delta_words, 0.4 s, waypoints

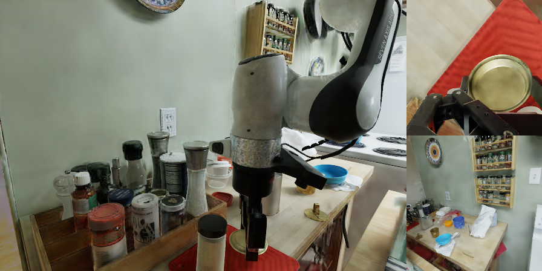R 92 289 365, 0 100 0, -6 0 -100, 74. Camera 321, 0 20 98, 100 -1 0

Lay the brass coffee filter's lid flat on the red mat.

R left 7 down 10 near 1 tipaway 0 close 40
